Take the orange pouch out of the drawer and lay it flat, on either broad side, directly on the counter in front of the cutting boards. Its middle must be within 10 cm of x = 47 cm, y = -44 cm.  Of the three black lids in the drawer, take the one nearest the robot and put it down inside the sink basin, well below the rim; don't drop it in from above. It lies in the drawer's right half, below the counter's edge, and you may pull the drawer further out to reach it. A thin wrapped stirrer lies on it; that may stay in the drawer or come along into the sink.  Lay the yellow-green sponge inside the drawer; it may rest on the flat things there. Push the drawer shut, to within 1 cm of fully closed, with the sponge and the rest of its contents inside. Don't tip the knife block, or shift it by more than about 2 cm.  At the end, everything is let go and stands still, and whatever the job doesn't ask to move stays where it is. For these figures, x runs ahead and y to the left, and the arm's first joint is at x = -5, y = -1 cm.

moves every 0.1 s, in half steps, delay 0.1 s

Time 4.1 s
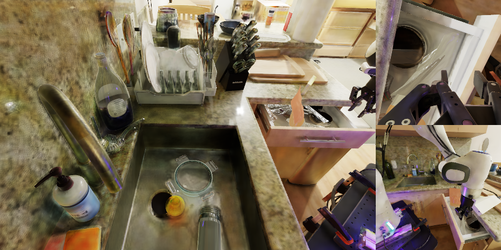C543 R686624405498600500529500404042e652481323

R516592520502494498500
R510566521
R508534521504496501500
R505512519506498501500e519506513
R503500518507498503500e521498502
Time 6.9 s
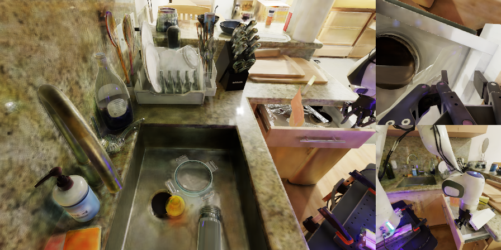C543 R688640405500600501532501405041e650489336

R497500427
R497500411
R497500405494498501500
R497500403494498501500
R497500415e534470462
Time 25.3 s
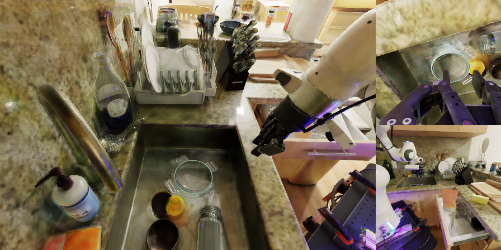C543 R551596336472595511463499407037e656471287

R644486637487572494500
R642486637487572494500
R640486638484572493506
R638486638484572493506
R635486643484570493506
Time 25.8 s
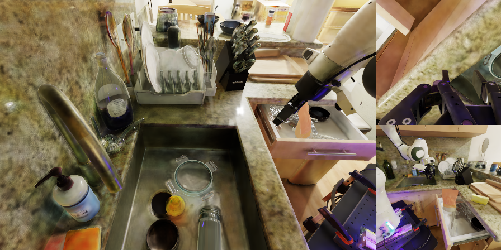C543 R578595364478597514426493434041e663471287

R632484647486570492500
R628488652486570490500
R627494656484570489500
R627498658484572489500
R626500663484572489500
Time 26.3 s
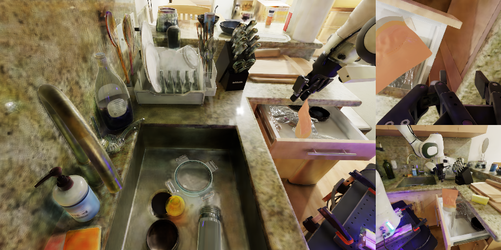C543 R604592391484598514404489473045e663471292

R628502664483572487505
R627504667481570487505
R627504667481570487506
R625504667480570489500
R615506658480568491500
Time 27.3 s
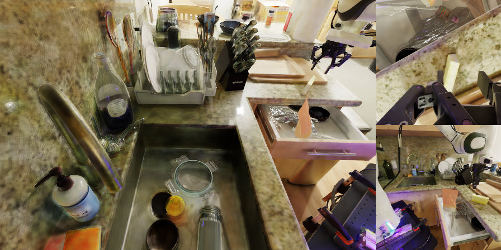C543 R650591444497600506415495552052e653483327

R536508565487528496500
R532506553489526496500
R520506535489518496500
R512506520491512497500
R504506510491508497500
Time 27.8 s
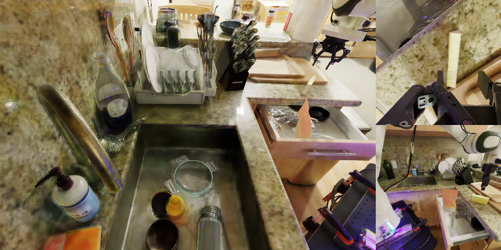C543 R657591454499600503423497563052e652490337

R501506504491508497500
R500506500491508497500
R502506500494506499500e510510512
R502506500494504499500e510508510
R504504499
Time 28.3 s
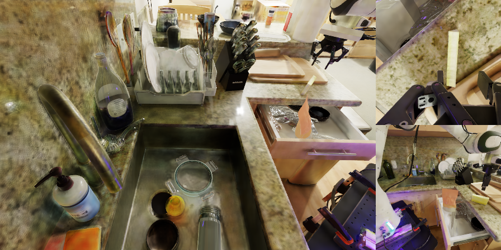C543 R656591455499600501424499565052e652491339

R506502499
hold
hold
hold
hold
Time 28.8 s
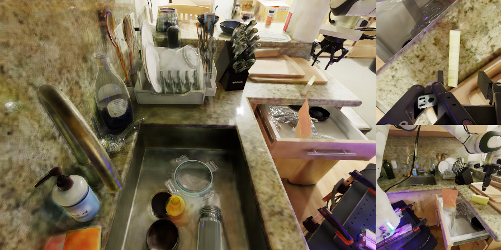C543 R657592455500600499425500566052e653492340

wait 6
R498514498
R500528498
R500562498
R502592500502498500500
R503608504
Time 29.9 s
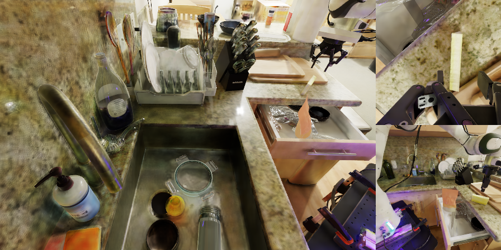C543 R657595454500600498425502566052e653493341

R501610508
R499590508506496501500
R498568511507498503500
R498538511507498505500
R498518511505498505500
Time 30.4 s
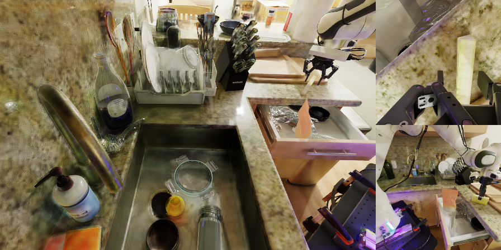C543 R657612453502600497425504566052e651498345

R498506511505498505460
R498504511507498505460
R498504511507496505460
R496504511505496505461
R499506506505496503471
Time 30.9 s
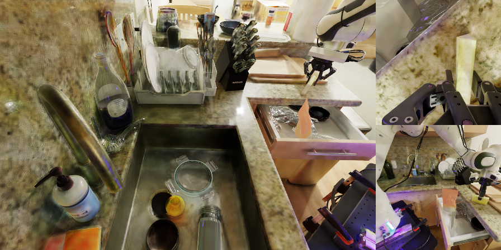C543 R657613454502600498425502566025e651498345

R500506502502498502480
R502506500502498502490
R502504500500500500490
R502502500500500500490
hold
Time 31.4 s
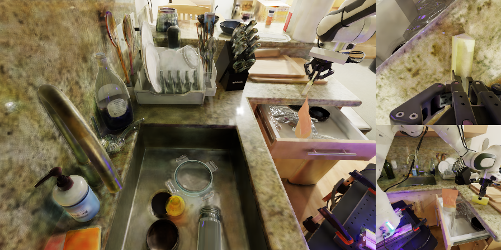C543 R657614455500600500424500565010e651498345

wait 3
R502486498
R504472497
R521456494
R537440491
R556440484
R568444474
R562458469
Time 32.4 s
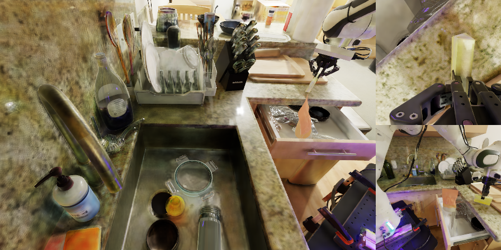C543 R663609456500600502424499565010e653496344

R549466469
R525476471
R508480476
R498482478
R495484481
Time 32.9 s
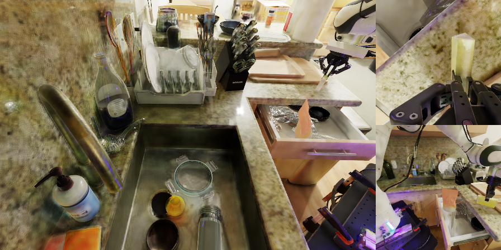C543 R671606454500600502424499565010e656494343

R495484481
R495482481
R495484485
R498486488
R501494494
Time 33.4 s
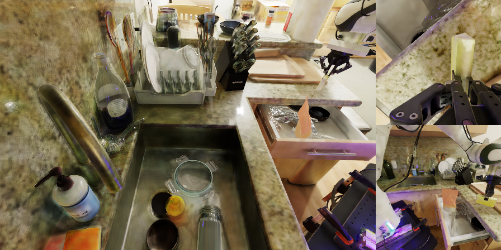C543 R670604452499600500424499565010e656493342

hold
hold
R500504502
R501502504
R501502504
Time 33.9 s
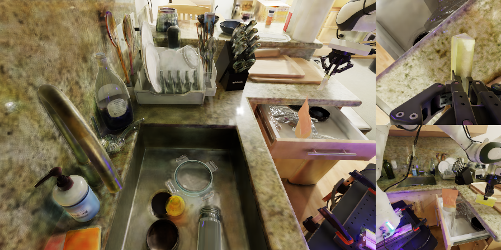C543 R670603451500600500423500564010e656493341

R501502504
R501502504
R501502504
R501502504
R501502504
R501502504
R501502504
R501502504
R501502504
R501502504
R501502504
R501502492502494502490
R501500482503490504490
R504498453506478511490
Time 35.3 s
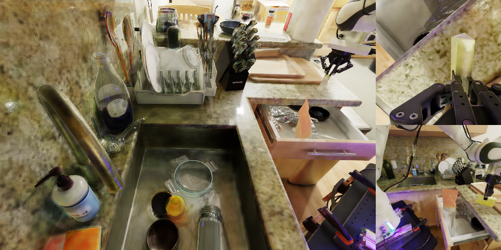C543 R670604451500600499424500565010e656492340

R503496424507464517490
R504488384511450527490
R501480356512442534490
R499478334516434542490
R497478322518430544490
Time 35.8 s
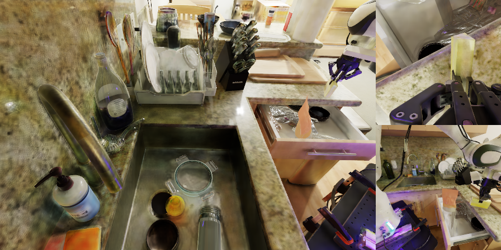C543 R673606438490600500411492545010e660486333

R495500332520436547490
R491520347522442547490
R489556380521456549490
R488584411519466549490
R488608445515478548490
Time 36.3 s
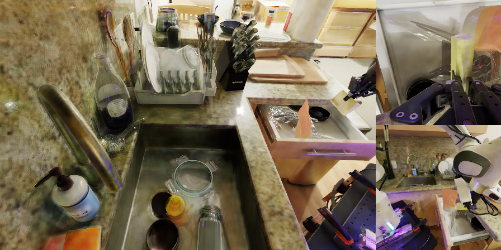C543 R673611411463593499408463511010e668479321

R489622473510486547490
R491624494508492543490
R491618508507494539490
R495596519508496531490
R496578525508498523490
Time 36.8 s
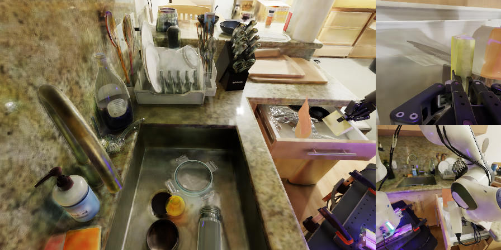C543 R672633402441581498419441505010e673488335

R497556527509498517490
R494540525510498510490
R494520523510500508490
R496504521510500508490
R497496519509500506530
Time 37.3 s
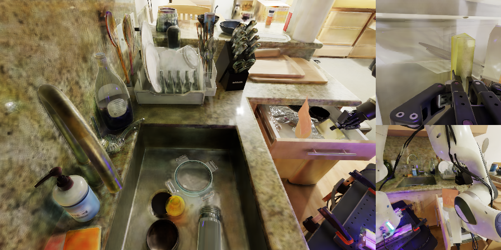C543 R672644403437577497423437504010e676496344

R499492516509500506530
R499492516509500506529
R498492514509500506520
R500494510507502507510
R499496506505502505500
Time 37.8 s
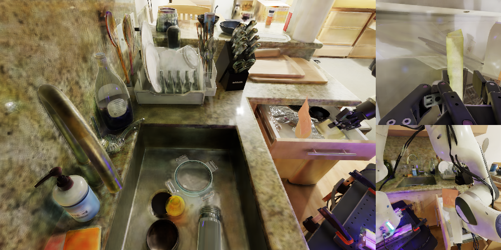C543 R672644405436576500424436503040e677497344

hold
hold
hold
hold
hold
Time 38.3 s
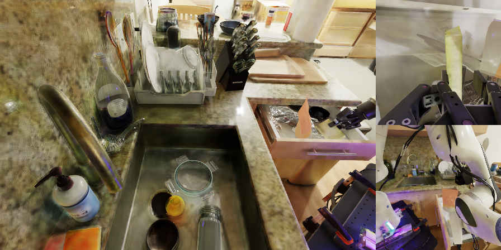C543 R672643405434575501425434502040e678497344

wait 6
R512488500
R522476498
R536460498500498498500
R544444494
R539424491505484493500
R530410489512474490500
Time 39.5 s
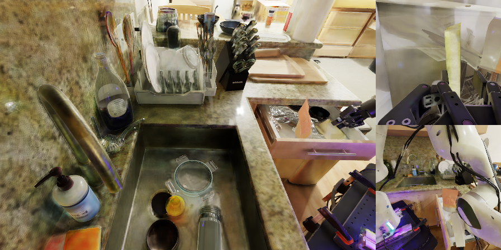C543 R676640407434575502425434500040e678496343

R516394487524456484500
R503382485531440478500
R495374481538428473500
R490370475540424471500
R485374472541422470500
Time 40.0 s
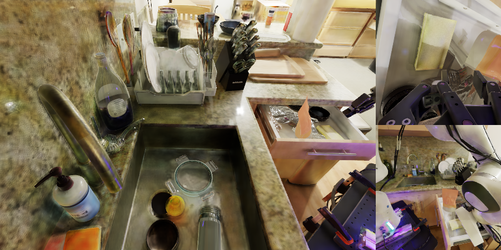C543 R679623409443582496423445467040e675487333

R487380472543420470500
R481394473544420472500
R477406474542418472500
R465420476540416473500
R455430477538414475500
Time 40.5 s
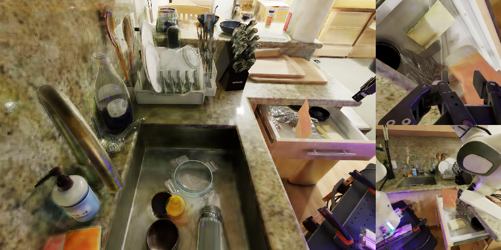C543 R675602407459591492446469422040e670477316

R444442479536412475500
R437450479535412478500
R427460480531410478506
R421468479529410479506
R416478482527408479508
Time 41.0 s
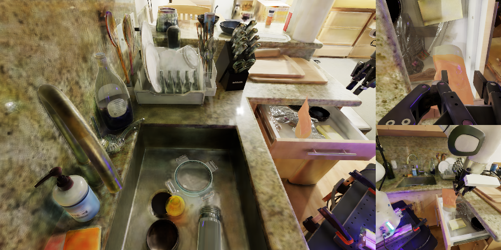C543 R662592405474596491495490401044e666473305

R410484483525408479500
R408488484523408482505
R406490486523408482500
R414490487521414482500
R421490490522418484500
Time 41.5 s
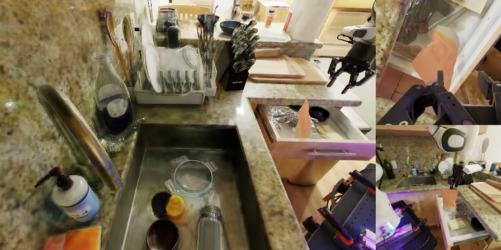C543 R642591402489599491550498413052e662472301

R435490491518430487500
R446490493516440489500
R465490496515454491500
R477490498513464492500
R490490500511476494500
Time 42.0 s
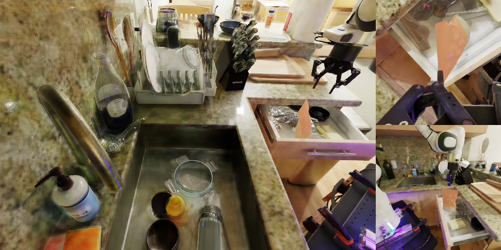C543 R629590401498600495579498438052e659472300

R498490500511486496500
R502490502510490498500
R504490501510494498500
R506490501510494498500
R506492499508494499500
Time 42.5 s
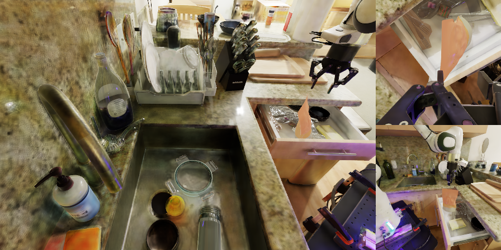C543 R628590401499600497583498444052e659472300

R506492497506496499500
R503494495
R502496498
hold
hold
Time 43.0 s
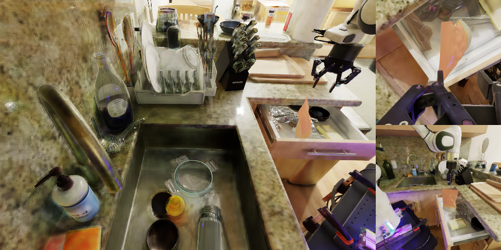C543 R629589401500600500584500445052e660472297

hold
R498502502
R498502502
R498502502
R498502502
R498502502
R498502502
R498502502
R499502504
R499502504
R499502504
hold
R499500504
R499498504
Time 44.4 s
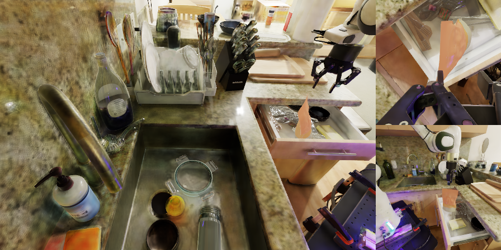C543 R629589400500600500584500445052e660472297

hold
hold
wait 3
R498510500497502494500
R494520501494502491500
R485544507486506480500
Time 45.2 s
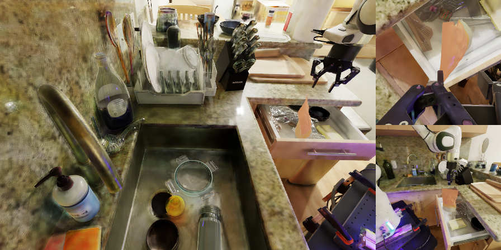C543 R628590401501600500584499446052e659472299

R477564508481510471500
R471584511476512466500
R470598513473514462500
R480598512476512470500
R490592510481512475500
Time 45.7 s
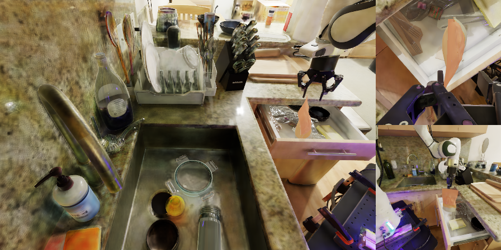C543 R625602402517598489580480443052e654476313

R501572506487508484500
R508550501492506489500
R508522497497504492500
R508504497499504494500
R506492499501504496460
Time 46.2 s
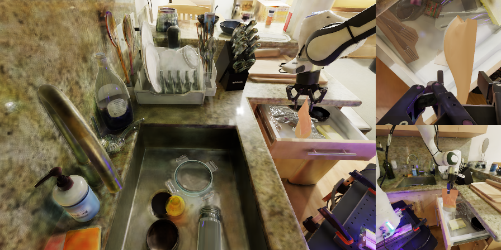C543 R624615402524595481577470443052e649483325

R504490499501504496460
R506492497501504496460
R505492495499504496461
R505494493500502498471
R503494493500502498481
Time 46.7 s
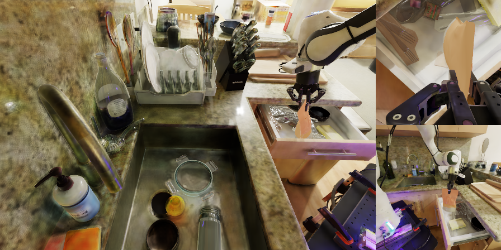C543 R624615403524595482576470442015e649483325

R501494496500500498491
R501494496
R499494496
R500494498
R500494498
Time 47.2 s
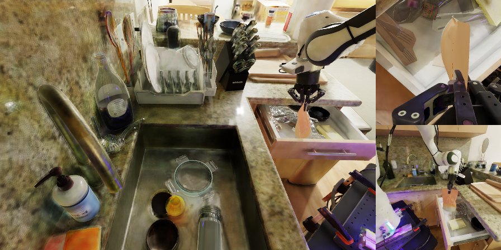C543 R625615402525595481575468442005e649483325

R500496500
hold
hold
R513494492
R522490484
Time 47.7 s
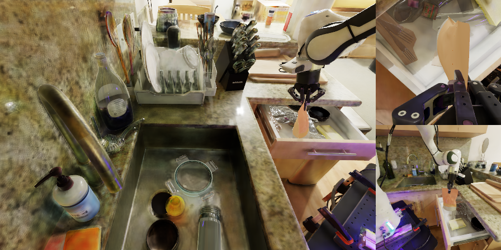C543 R625614402525595481575469442005e649482325

R536476471
R544464462
R539436467
R528414473
R513382483
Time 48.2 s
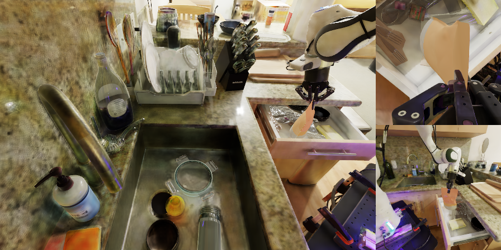C543 R630609399526595481573468440005e652479319

R502360489499494504496
R495354495499494506496
R488356500499496506496
R486378500497496509496
R484400501495496509496
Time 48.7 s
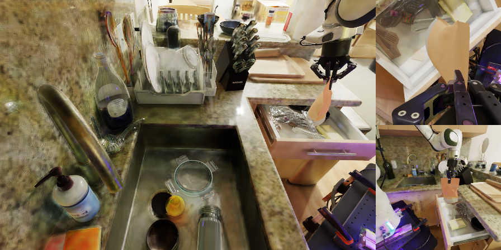C543 R632583398528594482573467440005e656474307

R482430501495494509496
R482452503495494507496
R482476503495494507496
R482492503495496507496
R484500503495496507496
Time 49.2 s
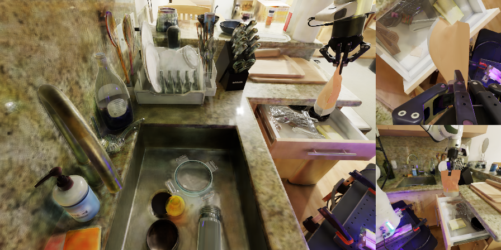C543 R632570397528595483573468440005e657473302

R484504503495496509496
R485504505495494509496
R483504505495494509496
R487502506497496507496
R491502508
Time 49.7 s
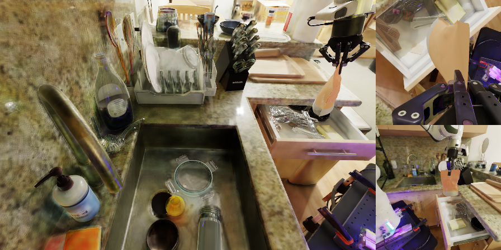C543 R631570397526595482574468441005e657473302

R495504507
R497506507
R499504504
R498504502
hold
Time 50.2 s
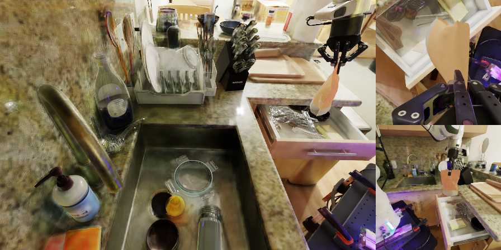C543 R630571398525595481575469442005e657473303

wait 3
R503498506500508500496
R504500511500516500496
R508500525500536500496
R511504537500552500496
R515506550500572500496
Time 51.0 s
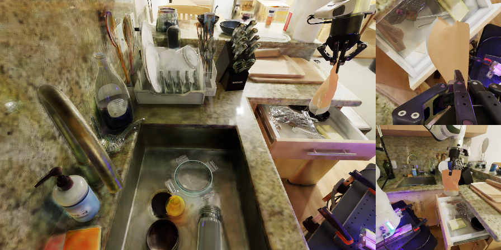C543 R630570400522595480571470436004e657474305

R517508560498584500496
R518508566498592500496
R518506570498596500496
R516506570498598500496
R516506570496598501496
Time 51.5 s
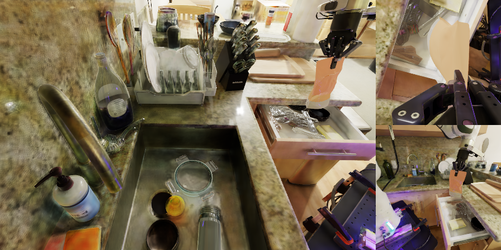C543 R634572411507596474531473409004e656477315

R514504571496598501496
R516504570496598501496
R516506570496598501496
R516506570496598501496
R517508574498598500496
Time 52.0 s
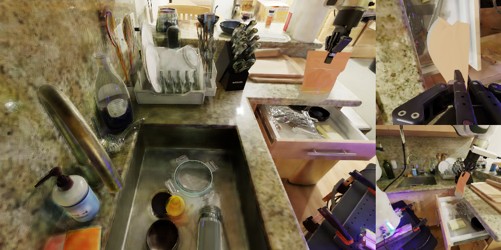C543 R637572424488596474474472407004e658481324

R516510578500598500496
R516512578500598500496
R518512578500600502496
R519512576500600502496
R521512575500600502496
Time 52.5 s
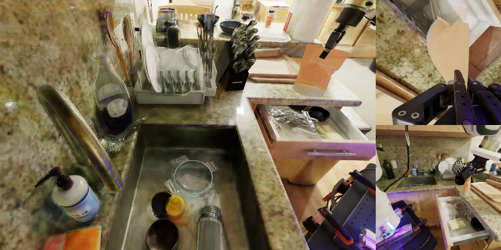C543 R640573437474596486427471438004e659483329

R527516572498598502496
R533520569498596502496
R545530557498582502496
R555538545498570502496
R567548525498550502496
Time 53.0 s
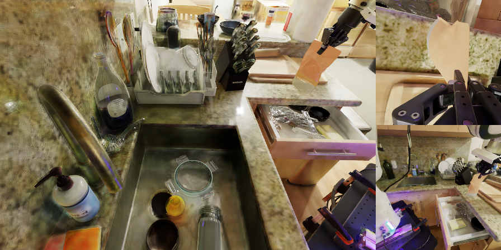C543 R646574451469595503406470484004e660484331

R577554509499534504496
R591550498498520513496
R602546492498514521496
R614538490499508531496
R617536485498504537496
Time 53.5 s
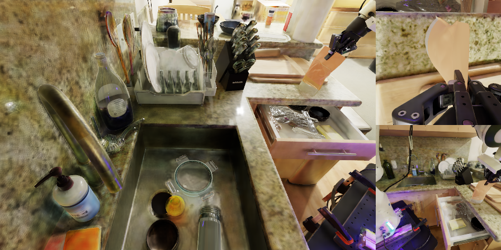C543 R661582454464593509407463501004e664487334

R615538484499500541496
R610542489499498541496
R602558492499498543496
R595572496497498543496
R583586498497498541496
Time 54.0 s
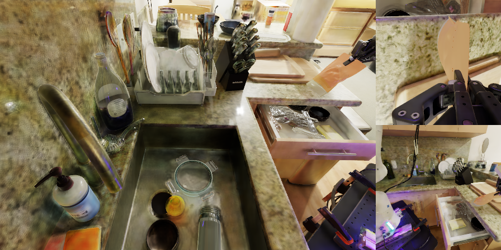C543 R684587451442581511419441502004e676493340

R573596501497496541496
R556598504498496537496
R544596507498496533496
R534590506497498527496
R527582505498498525496
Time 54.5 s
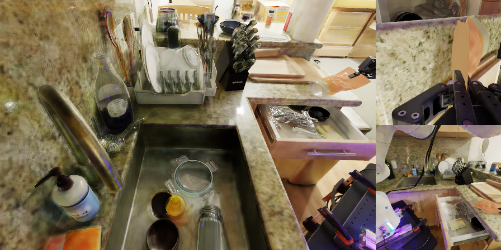C543 R697603450426566510434425501004e690508349

R519566505498498521496
R517552503499498516496
R511530502498500513496
R506516501497500509496
R502504498499500506531
